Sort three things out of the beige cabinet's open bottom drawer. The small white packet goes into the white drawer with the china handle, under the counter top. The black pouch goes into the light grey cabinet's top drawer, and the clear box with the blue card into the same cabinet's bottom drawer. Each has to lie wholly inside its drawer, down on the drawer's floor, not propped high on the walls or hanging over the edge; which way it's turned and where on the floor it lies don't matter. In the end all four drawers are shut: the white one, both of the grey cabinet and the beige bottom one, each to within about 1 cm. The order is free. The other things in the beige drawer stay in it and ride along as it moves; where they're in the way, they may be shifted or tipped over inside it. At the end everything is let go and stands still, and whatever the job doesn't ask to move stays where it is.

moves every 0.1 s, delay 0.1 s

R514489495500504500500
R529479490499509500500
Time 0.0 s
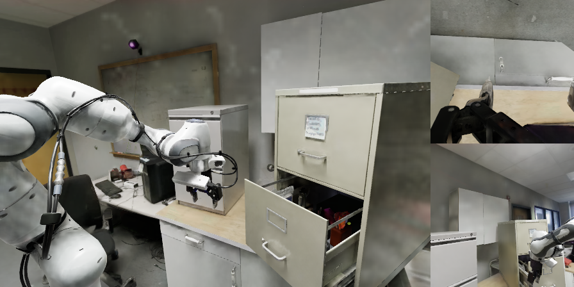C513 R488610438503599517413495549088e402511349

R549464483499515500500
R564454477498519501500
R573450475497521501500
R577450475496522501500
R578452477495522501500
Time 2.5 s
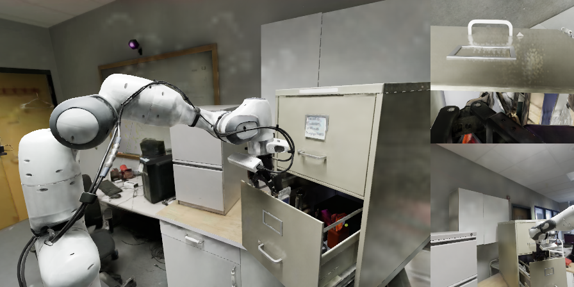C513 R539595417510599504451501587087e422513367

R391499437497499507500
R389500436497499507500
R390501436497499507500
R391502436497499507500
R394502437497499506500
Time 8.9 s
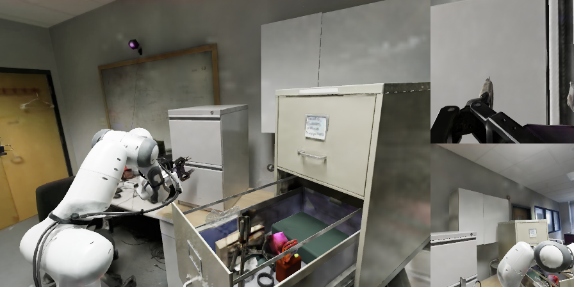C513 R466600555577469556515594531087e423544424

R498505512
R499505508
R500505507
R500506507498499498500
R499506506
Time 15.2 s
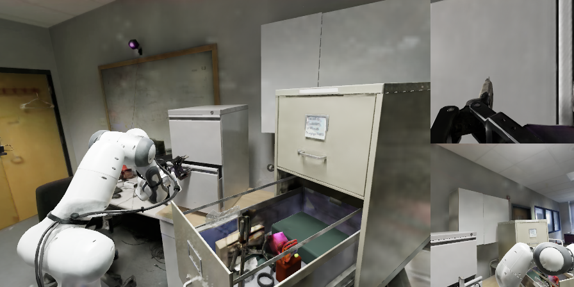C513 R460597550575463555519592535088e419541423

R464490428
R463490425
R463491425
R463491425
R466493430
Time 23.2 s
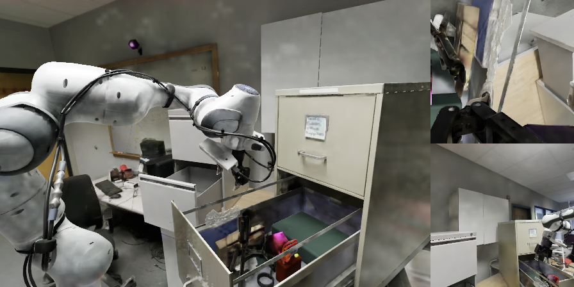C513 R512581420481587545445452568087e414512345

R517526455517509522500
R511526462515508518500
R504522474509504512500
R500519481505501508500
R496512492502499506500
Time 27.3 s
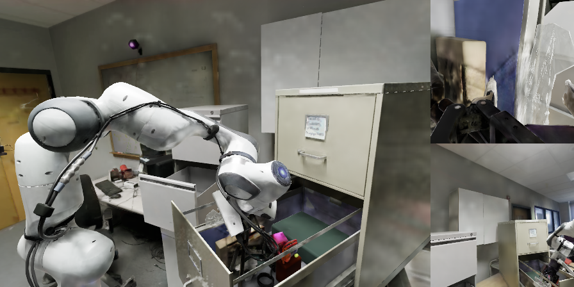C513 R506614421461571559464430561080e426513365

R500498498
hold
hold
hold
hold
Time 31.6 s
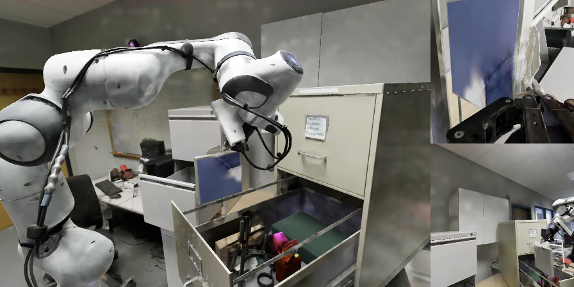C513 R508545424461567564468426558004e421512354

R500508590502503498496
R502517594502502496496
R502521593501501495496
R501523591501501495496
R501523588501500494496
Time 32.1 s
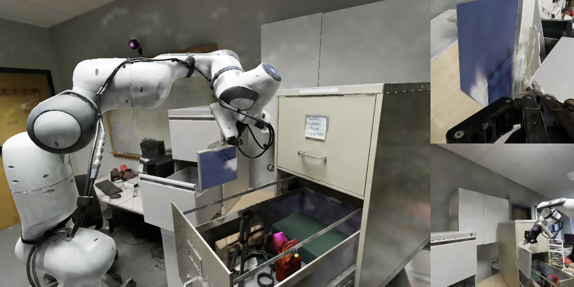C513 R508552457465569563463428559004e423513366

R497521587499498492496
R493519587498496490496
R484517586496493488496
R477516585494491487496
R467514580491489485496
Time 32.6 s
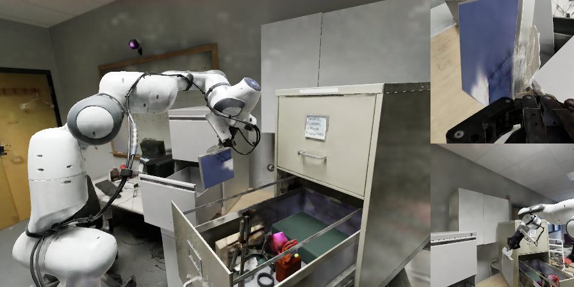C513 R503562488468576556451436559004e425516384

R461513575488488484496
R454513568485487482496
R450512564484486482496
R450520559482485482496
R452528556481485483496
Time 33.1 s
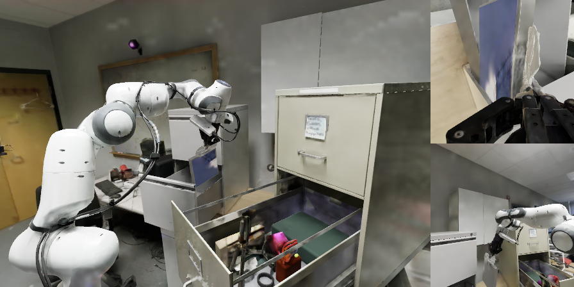C513 R483570514474590534428458556004e422524402

R466546547481487485496
R478561541482488487496
R496575530485491490496
R508581521488494493496
R514579513491495495496
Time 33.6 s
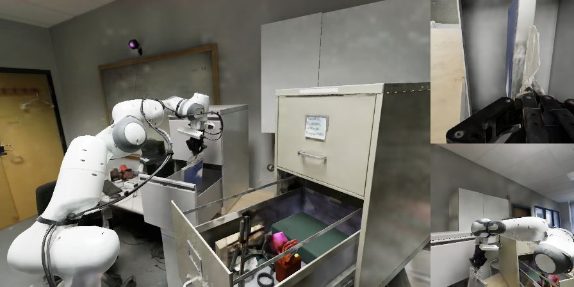C513 R470594529483598509416481550004e421538420

R516574510494496496496
R512566509497496497496
R507561508499497498496
R494554512501498498496
R482551515
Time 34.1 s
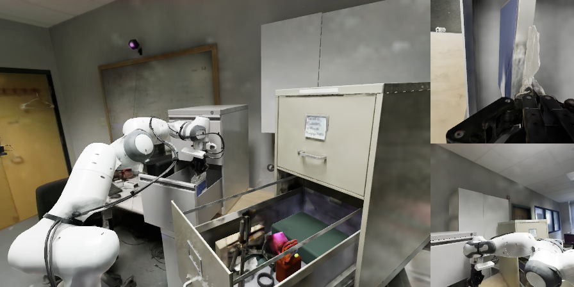C513 R473623532486599501414488549004e421549429

R465540521
R452531526
R445528529
R444529530
R449537530502502501496
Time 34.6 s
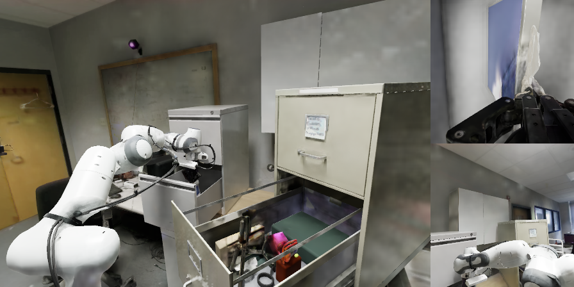C513 R455636542487599502412488547004e416555433

R454545529502502502496
R462552527502502503496
R467555527503502504496
R474554525503503505496
R478551523504503505496
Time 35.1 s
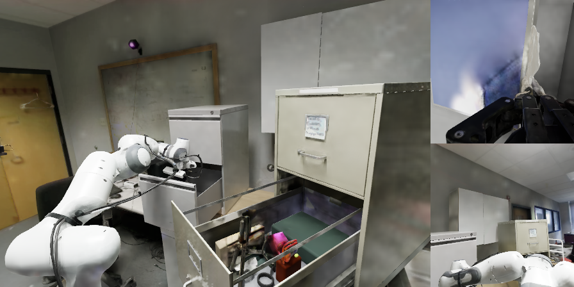C513 R438654551484599502412485546004e412564437

R486541518504503505496
R492532515504503504496
R497516512503503504496
R499504511503503504496
R500497510503503504496
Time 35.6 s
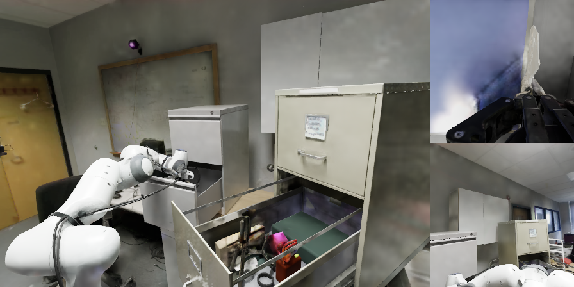C513 R434668553483599502412484545004e412573440

R500494509503503503496
R500495507503503503496
R499496506503503503496
R499497505502503503496
R499497503502502502496
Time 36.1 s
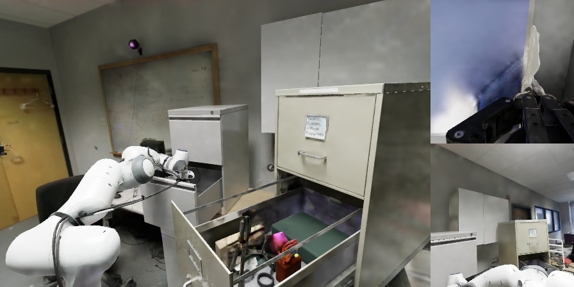C513 R435667555481598505413481547004e413574440

R499498502
R499498501
R499499499
R499499498
R499499498
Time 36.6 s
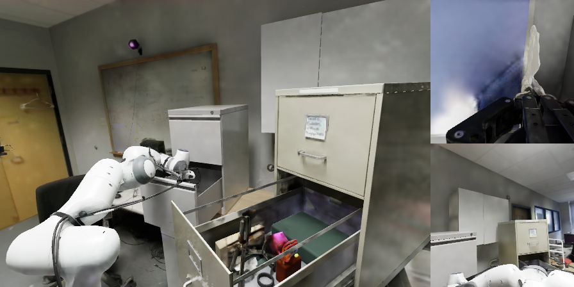C513 R435667556481598507414480547004e414574440

R500499498
R500499497
R500499497
R500499497
R500499497
R499500497
R499500497
R499501498
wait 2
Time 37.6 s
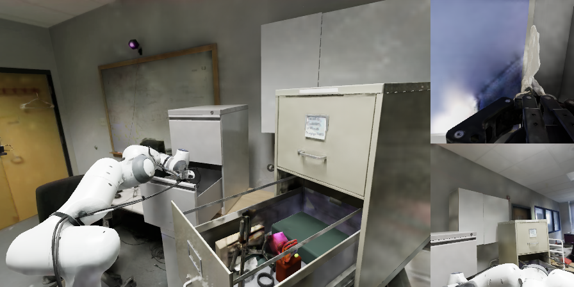C513 R434667556480598506414480548004e414573440

hold
hold
hold
R501500500499500500536
R501500500499500500536
R501500500499500500534
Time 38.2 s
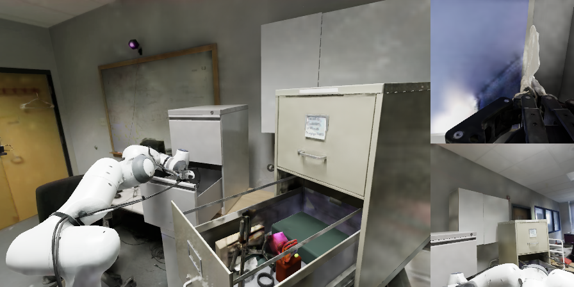C513 R434667556480598506414480548014e413573440

R501500500499500500525
R501501500499500500516
R501501500499500500508
hold
R502501500
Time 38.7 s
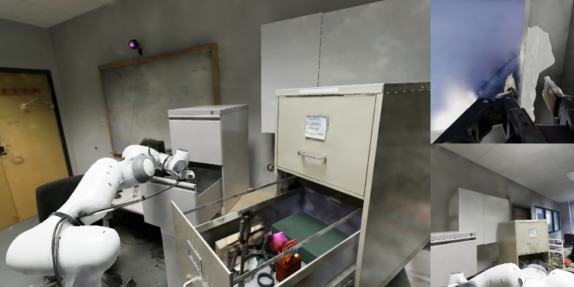C513 R434666556480598506414480547040e413573440

R503502500
R503503501
R502503501
R501503502
R500503502
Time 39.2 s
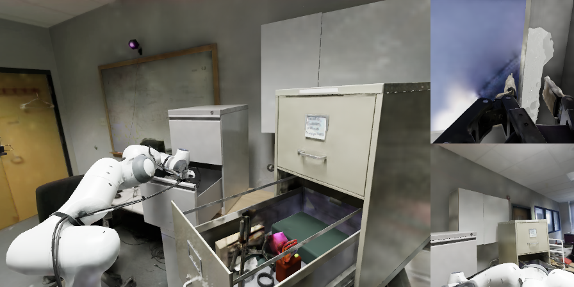C513 R434666555480598506414480548040e414573440

R501484501
R502465499
R505439493502502498500
R507420487503503497500
R507408476504504496500
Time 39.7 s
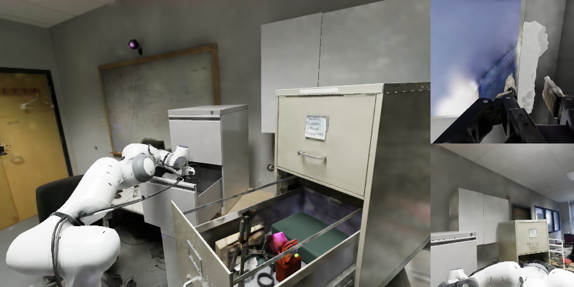C513 R437656558483598509414481548040e413567438

R504405465504505496500
R496408455505501492500
R490413450506498489500
R480424444509493484500
R472434439510490482500
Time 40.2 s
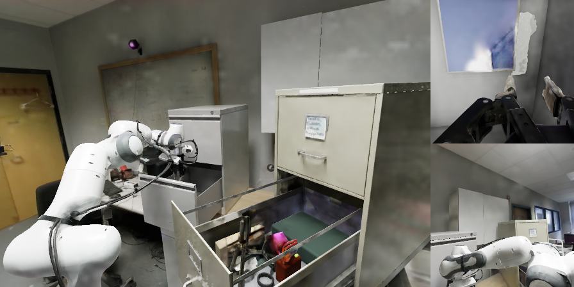C513 R440619552498599517412490547040e407543425

R465448426511490485500
R461458414512492489500
R461468401512495495500
R460478391511497500500
R459490383511498504500
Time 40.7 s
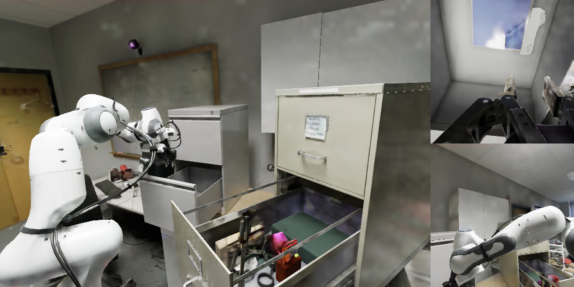C513 R432596533520593531410505543040e403520396

R456495383511498506500
R456503392513498505500
R458507400514498503500
R470526422513498500500
R482543442511499497500
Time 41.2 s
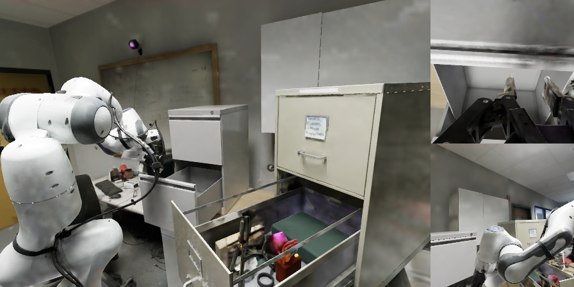C513 R424594501524588541412502548040e414511364

R496564468508499494500
R505578488505499492500
R508576503503499492500
R508570512502499493500
R503550518501498496500
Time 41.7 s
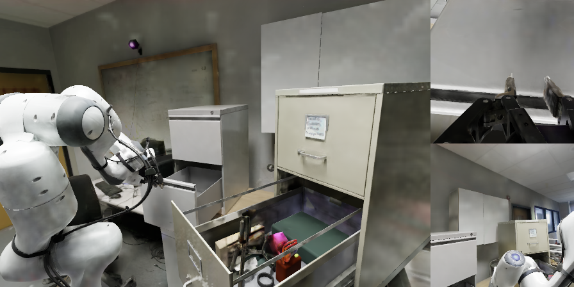C513 R430616495536581546415509551040e412511363

R500531521500497499500
R497514522501496501500
R496505521501496501500
R497503523501496502500
R501502528501496502500
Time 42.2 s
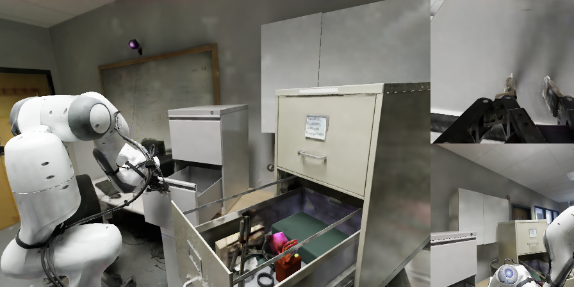C513 R433624501539581545415512552040e410512377

R509502544501496502500
R516502558501495502500
R522502570501495501500
R526502578501495501500
R528502582501495501500
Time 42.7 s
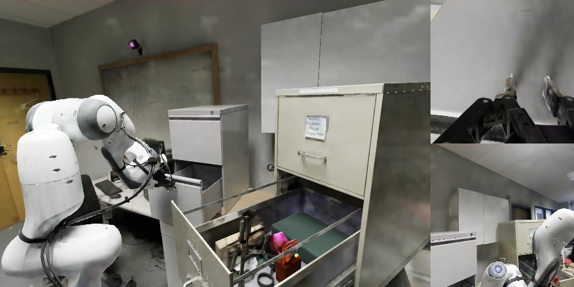C513 R441624516538581544416510553040e409515388

R529502583501494500500
R529502584502494500500
R529502584502494500500
R528502583502495500500
R528502582502495500500
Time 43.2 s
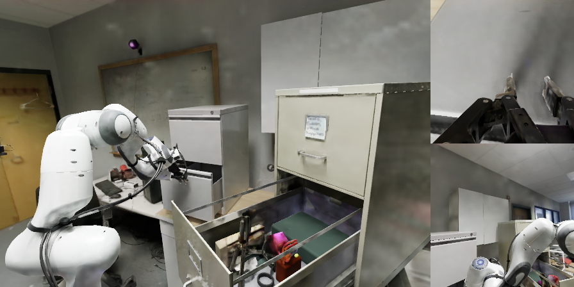C513 R455624540537582545415510552040e412525407

R523502573501496500500
R519502564501496500500
R512502551501496500500
R506502540501495500500
R502502532501495501500
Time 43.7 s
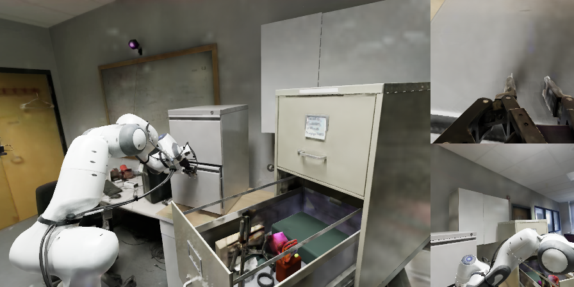C513 R465624558538581545415511552040e416537420

R501502528501495501500
R500501526500496501500
R500501525500496501500
R498501521501496501500
R496501517501495501500
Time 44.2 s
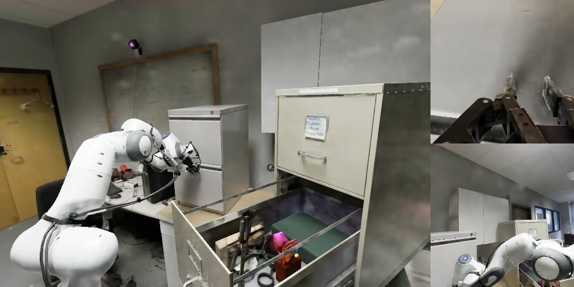C513 R468624564538581544416511553040e418542425

R494501512501495501500
R500500500500500500500
hold
hold
hold
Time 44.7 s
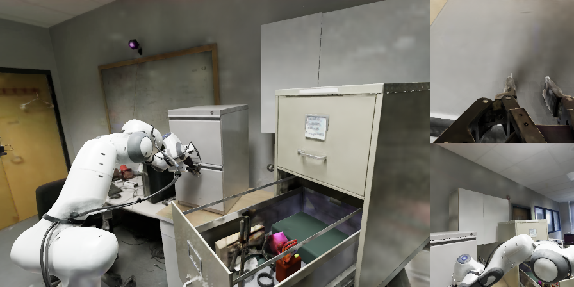C513 R469625564539581543416511553040e419543425

hold
hold
R491497487501497499540
R484495472501494499540
R481478465500492493540
R478462458497491487536
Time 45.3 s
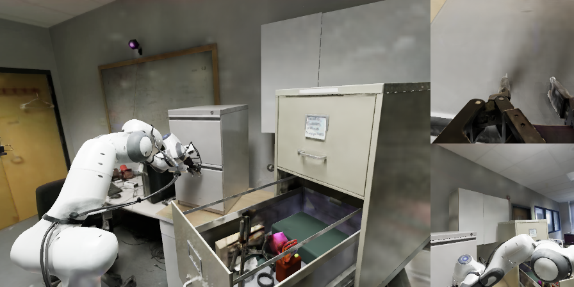C513 R468624563539580546415513551060e417541423

R478438458494492480527
R479422460492492475519
R482416462491493472510
R485415464491494470500
R488421468492494470500
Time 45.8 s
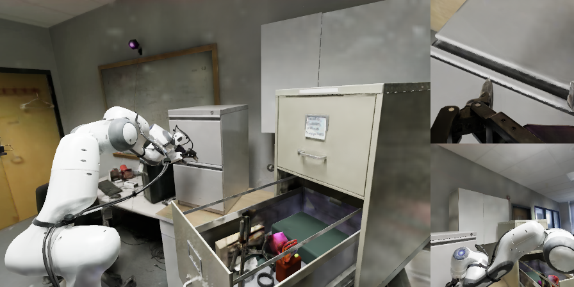C513 R464595556560566545420545540087e409530414

R490426471493495469500
R492431476495495469500
R492434480496495468500
R492438484498494468500
R492441487499494468500
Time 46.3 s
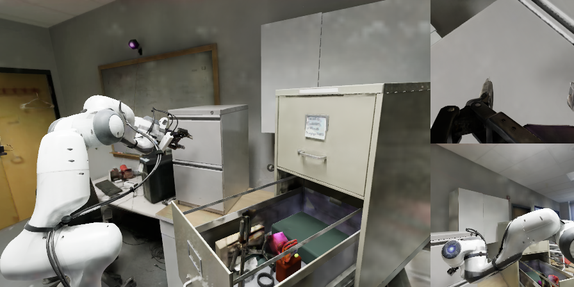C513 R463565553581537546446577533087e403524406

R494446490499494468500
R495449492499494469500
R496454496499494469500
R497457498499494468500
R498461500499494468500
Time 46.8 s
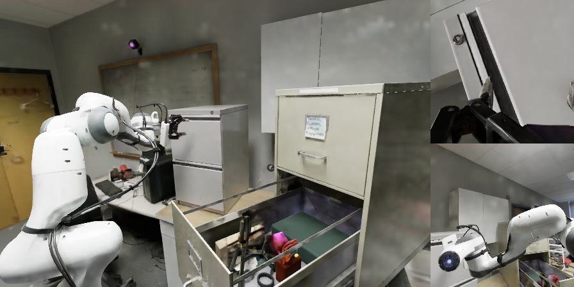C513 R463541554586499552482593531087e401522404

R499464503499494469500
R499473504499495473500
R499480505499496476500
R498486506498497485500
R497489507498498492500
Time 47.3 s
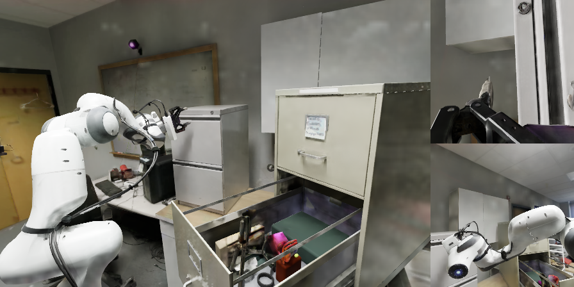C513 R466527556577470556514594530087e401523404

R495494506499498497500
R494498506498498498500
R494504505497499499500
R495508504497499499500
R495509504496499499500
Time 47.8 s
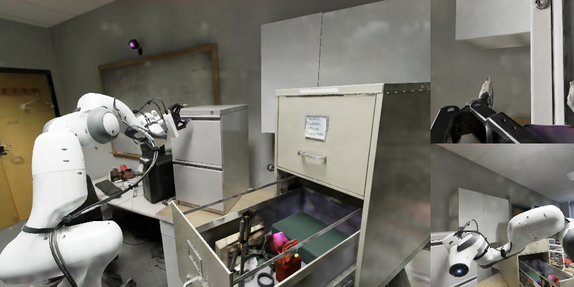C513 R465523557576468556516593532087e401523405

R496509503496499499500
R496508502497499499500
R497505501497499499500
R498503500
R499501499
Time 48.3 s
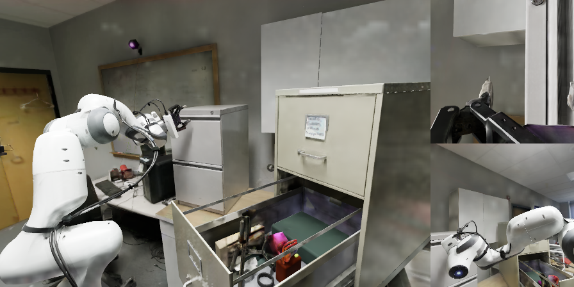C513 R464525558576468557517594530087e400523406

R500501498
R500500498
R500500498
R500500497
R500500497
R500500497
R500500497
R500500497
R500500498
hold
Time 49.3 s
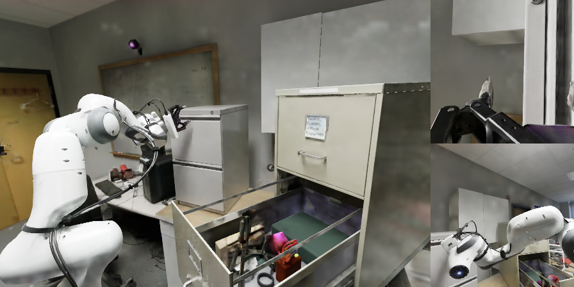C513 R465525558576469558517594529087e401523406

hold
hold
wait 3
R505500509
R510499517501500501500
R513499523
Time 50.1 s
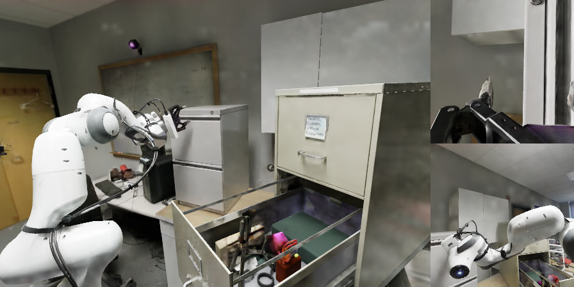C513 R464525558575469558516594529087e401523406

R515498527
R514499528
R512501528
R510502527
R509502526
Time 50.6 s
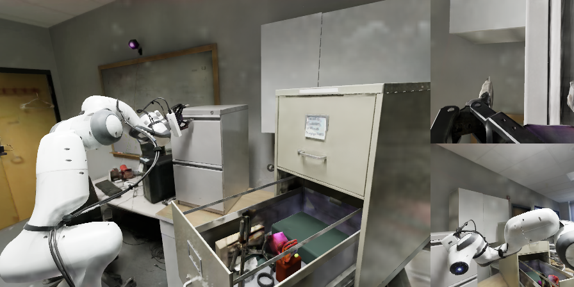C513 R468524563575469559516594529087e402526410

R508500522
R507498519
R506492515
R504487512
R503488510
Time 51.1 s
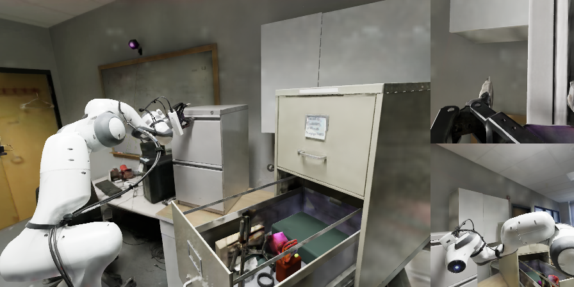C513 R469522566575469559516594529088e402529413

R502486509
R502485507
R501484505503501500500
R501484505503501500500
R500483504503501500500
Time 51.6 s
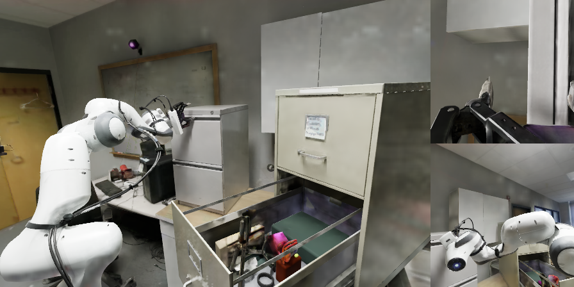C513 R470522566575470559516595528088e402529413

R500483504503501500500
R500483504503501500500
R500483504503501500500
R500483504503501500500
R500483504503501500500
R500483504503501499500
R500483504504501498500
R500483504504500498500
